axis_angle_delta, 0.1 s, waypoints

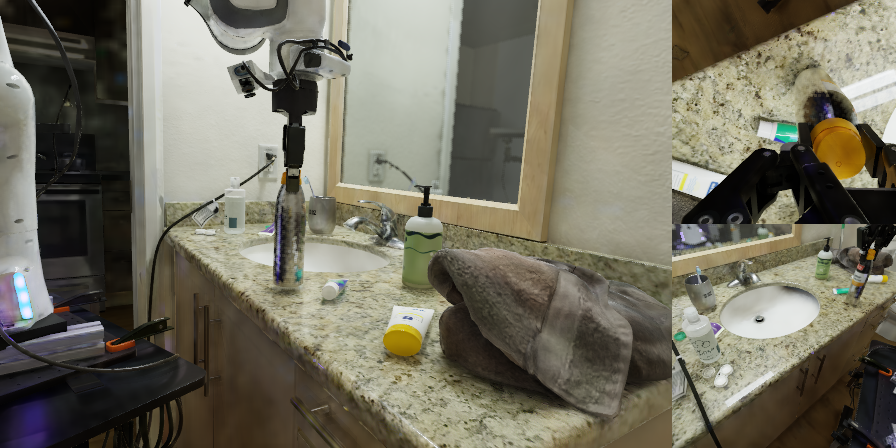R 329 314 178, -1 -2 -100, -70 71 -1, 39. Camera 813 -222 220, -58 80 -14, 80 59 4

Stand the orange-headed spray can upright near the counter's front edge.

position: 0.0 0.1 -0.4; rotation: 0.91 -0.36 0.21 1.2; gripper: 0.0
